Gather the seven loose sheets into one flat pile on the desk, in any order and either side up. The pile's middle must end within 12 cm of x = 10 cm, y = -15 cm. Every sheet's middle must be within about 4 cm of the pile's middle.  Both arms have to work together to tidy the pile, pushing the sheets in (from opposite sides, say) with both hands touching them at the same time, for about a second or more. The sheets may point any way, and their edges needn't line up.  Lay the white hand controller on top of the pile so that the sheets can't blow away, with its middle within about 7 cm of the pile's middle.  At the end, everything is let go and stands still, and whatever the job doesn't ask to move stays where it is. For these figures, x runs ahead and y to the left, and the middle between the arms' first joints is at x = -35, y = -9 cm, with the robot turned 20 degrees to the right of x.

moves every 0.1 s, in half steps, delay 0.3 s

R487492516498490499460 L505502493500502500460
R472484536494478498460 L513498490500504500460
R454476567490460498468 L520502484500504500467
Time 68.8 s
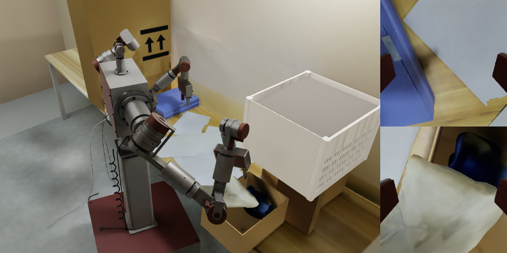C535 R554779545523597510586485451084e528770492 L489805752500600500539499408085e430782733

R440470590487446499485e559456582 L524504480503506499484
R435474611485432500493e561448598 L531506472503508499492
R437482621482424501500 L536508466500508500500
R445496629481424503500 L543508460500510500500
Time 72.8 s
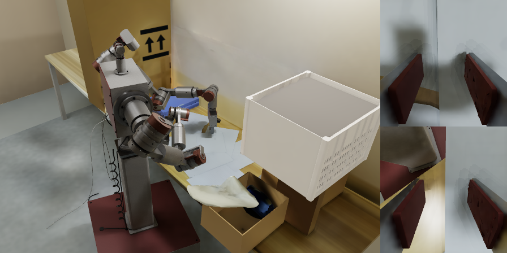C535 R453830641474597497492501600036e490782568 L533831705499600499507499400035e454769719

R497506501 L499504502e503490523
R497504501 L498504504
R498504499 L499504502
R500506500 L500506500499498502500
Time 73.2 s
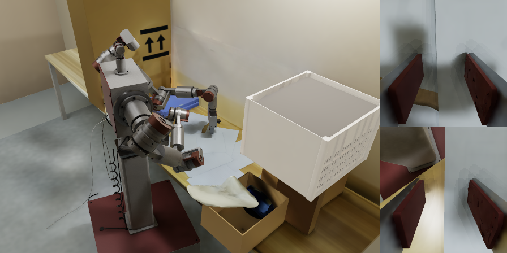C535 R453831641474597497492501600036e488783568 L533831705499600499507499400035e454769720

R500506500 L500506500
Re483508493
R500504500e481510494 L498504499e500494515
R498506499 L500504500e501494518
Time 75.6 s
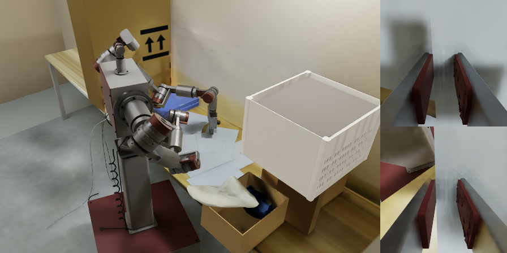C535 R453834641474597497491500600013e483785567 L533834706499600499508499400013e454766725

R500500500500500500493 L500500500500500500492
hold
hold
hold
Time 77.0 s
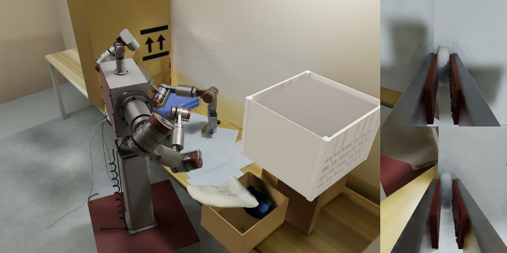C535 R457827638474596494488503599008e487783567 L533834706499600499508499400009e454766725

R586492447488484497493
R585494449489484495493 L492490492498494499492e497498512
R583496448489484495493e564478477 L487476486496488500492e495500511
R585498449489484495493e561478474 L474480463494476499492
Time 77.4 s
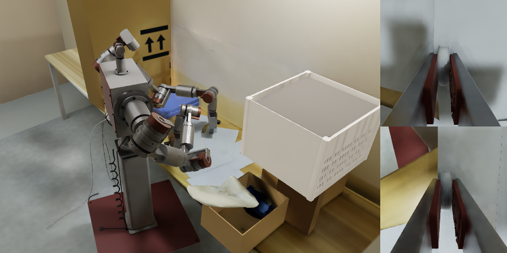C535 R473823627477596484476510596008e498780565 L533834706499600499508499400009e454766725

R587500448489484495493 L464488441494466499492
R585504449491484496493 L460496424494468499492
R584506451491484496493 L467498414493470497492
R577512457491486496493 L476502418493474497492
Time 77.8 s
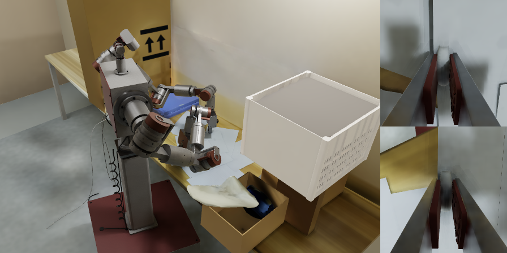C535 R491822617482595474464518592008e510776560 L529830700500600496522496403009e452769725

R568518464491488496493e515498480 L482504425494480499492
R551524472493490495493e500510485 L487508438496484498492e496510479
R535530478495494496493 L492510447496488498492e498506490
R522528485 L496510464498492499492
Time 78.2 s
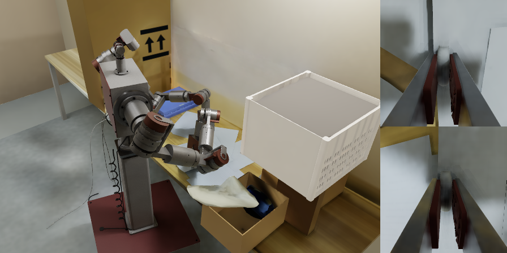C535 R507824607488593466454525585008e519773555 L523830684503600491543491410009e447776716

R515524489498498499493 L497514477500494500492
R507512494498498499515e486512498 L499508487500498500514
R503504499500500500515e486510503 L499502497500500500514e501498507
R498502499499500502507 L500500500500500500507e501498509
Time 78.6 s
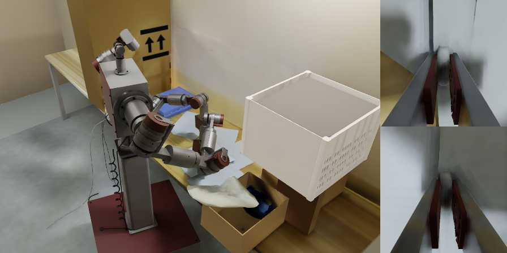C535 R514829603492592463451529582008e519774552 L521832674504599490550489414009e446778713

hold
hold
hold
R499476502 L500488500
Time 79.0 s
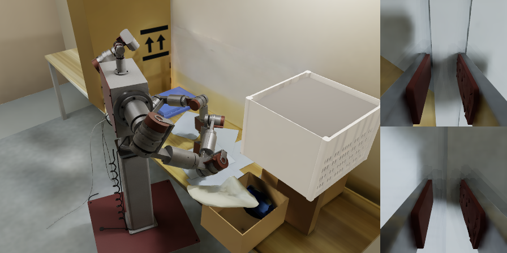C535 R515831602492592462451530582022e518775552 L521833673504599490551489415022e446778712

R500452500 L500474500
R522454531508526497512 L499458506500494500512
R543462562515552496512 L499446513502488501512
R559480582519570495500 L500464530504468502505e510488517
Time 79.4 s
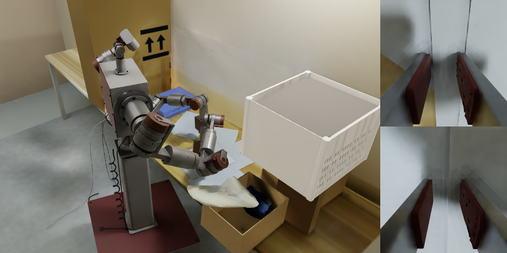C535 R515828602492592461451530582022e518775553 L521831673504599490551489415022e447778712

R565494593522578494500 L500488546508452501500e500496520
R568500596522580494500 L499500554510450502500
R567498598522582494500 L500500552507452503500
R566498595522580494500 L498500545507456503500
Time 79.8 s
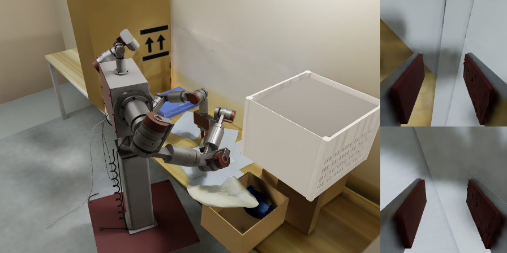C535 R524822616482596478490521597034e520771557 L521823677505600493565491425033e448776713

R566500591522576494500 L498502540507460503500
R559500582518566494500 L500508537506466502500e499496517
R550500571515558496500e481496524 L500514537504470502500e499496523
R540512558514546497500 L498520534504478502500
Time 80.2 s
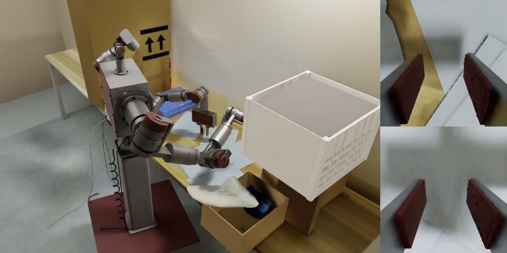C535 R539822636482598505549504587034e519768561 L520823688504600501587497452033e448776714

R533524549512538497500 L500524526504486502500
R521528533507526499500 L501522518503492499500
R513526521503514499500 L499518513
R505516509500506500500 L498510506e499496517
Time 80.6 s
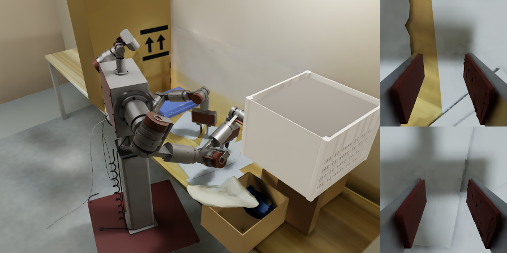C535 R549823650491597522580494560034e516768565 L520826694502600504595500469033e447776717

R501504503 Le503494514
hold
hold
hold
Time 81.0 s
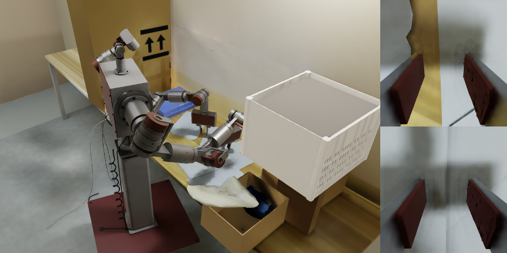C535 R552828654494597525585492551034e515768567 L520830697502600505596499473033e446777718

R498512499 L500510500499498502500
R498524499 L500522500499496502500
R498526499 L500524500
R498522499 L498520499502498501500
R500512500500500500466 L498510499500498500467
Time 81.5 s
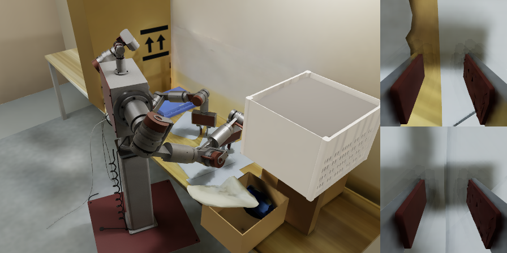C535 R552829654494597525585492551034e514768567 L520831697502600505596500473033e446777719

R500504500501500498466 L500502500500498500467e503494514
R500502500501500498484 L500500500500500500484e504492517
R498502499500500500493 L499500502500502500493
R500500500500500500493 L500502500500500500492
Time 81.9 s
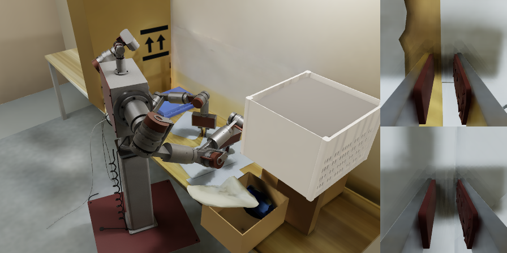C535 R551832654494597525585492551013e514769567 L520834697501600505597500475012e445777719

R500502500500500500493 L500500500500500500492
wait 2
R499492502 L490498493500510500492
R498486506 L479496489500518500492
R494486515 L464496482500534500492
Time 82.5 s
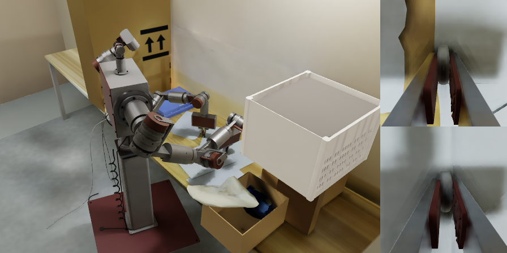C535 R551832654495597525585491552008e513769567 L519834697501600505597500475009e445777721

R490486524 L451498477500544500492
R487490531 L446500473500548500492
R486494533 L446500468500550500492
R487496531 L451502468502548501492e465528490
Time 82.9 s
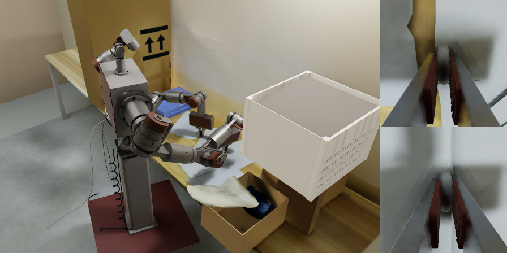C535 R550831656494597525585492551008e513768568 L515833694503600505591499458009e442778723

R488498528 L457502469502544501492e466530477
R490498524 L464504467500534500492
R491498520503500499493 L472502473500528500492
R494498515 L479504482500522500492e481518479
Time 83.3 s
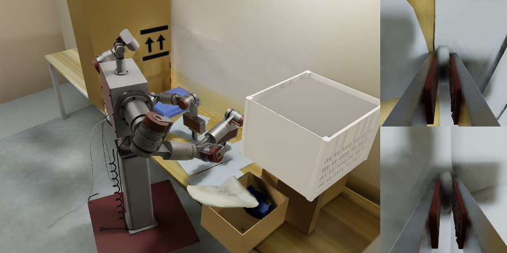C535 R547830662494597525585492551008e512765573 L504833688504600504569500428009e436782725

R495500511 L486504487500516500492e478522469
R497498507500500500515 L491502490499506502492
R498498504500500500515 L497500497
R500500500500500500507
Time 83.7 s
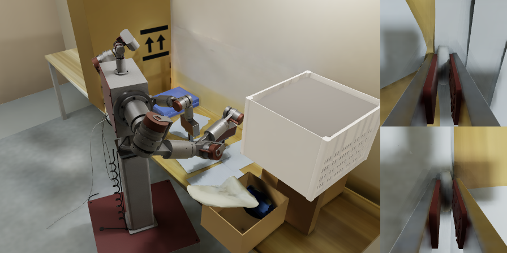C535 R546829666495596526585491551008e511764575 L499834683505600503553500415009e432786722

hold
hold
hold
R500480500
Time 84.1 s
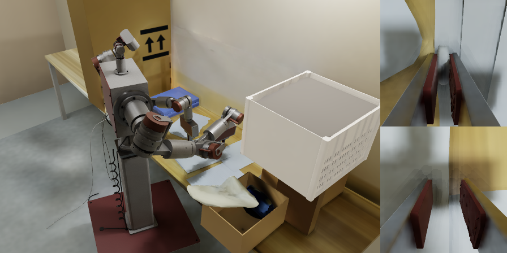C535 R545829667495596526585491551022e511763576 L498834682505600503552500415009e431787720

R500460500
R517454481496478494512 Le490512478
R531456463493456491512 Le486514472
R546476443492442488500
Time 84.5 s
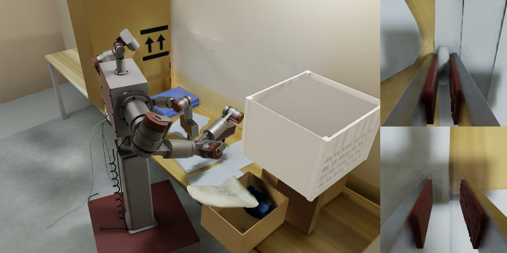C535 R545827667495596526585491551022e512763575 L498834682505600503552500414009e431787720

R553494431491430485500
R557500427488426482500
R557498428488426482500 Le489512476
R557500428489428485500 Le489512476
